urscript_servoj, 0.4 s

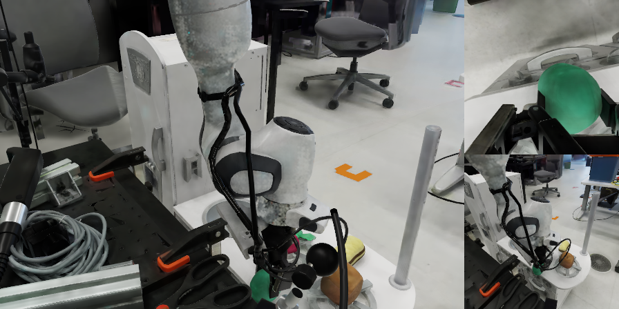R joints 3 71 -5 -101 23 166 -11, 513 -42 32, -10 2 -99, 18 98 0, 55. Camera 125 -512 663, 48 73 -49, 84 -54 0
servoj([0.0581, 1.2384, -0.0896, -1.7700, 0.4037, 2.8978, -0.1878])
rq_move(96)

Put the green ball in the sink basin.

servoj([0.1319, 1.0812, -0.1161, -1.8802, 0.3876, 2.8529, -0.1830])
rq_move(212)
